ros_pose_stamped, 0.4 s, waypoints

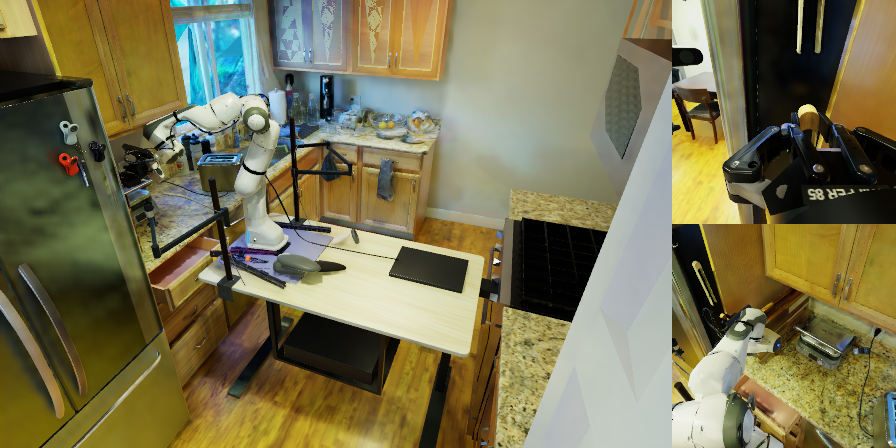R 327 465 421, 1 99 -15, 100 0 7, 24. Camera -1023 1468 1090, 32 -80 -50, -93 -38 0
pose: {position: {x: 0.3270, y: 0.4653, z: 0.4214}, orientation: {x: -0.520, y: -0.551, z: -0.480, w: 0.441}}
gripper: {position: 0.0245}

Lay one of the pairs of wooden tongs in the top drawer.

pose: {position: {x: 0.3153, y: 0.4482, z: 0.4217}, orientation: {x: -0.522, y: -0.555, z: -0.470, w: 0.446}}
gripper: {position: 0.0003}
